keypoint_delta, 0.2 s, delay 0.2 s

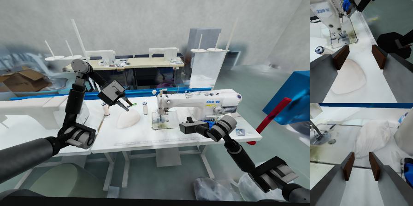R 201 564 499, -14 61 78, 98 0 18, 28. L -165 402 491, 65 74 -17, -24 0 -97, 44. Base. Head 0 37. Camera 604, -1 61 79, 100 2 0

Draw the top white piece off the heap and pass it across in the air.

R524498536505510488450510484 L500500500499500496501500505 B500500500
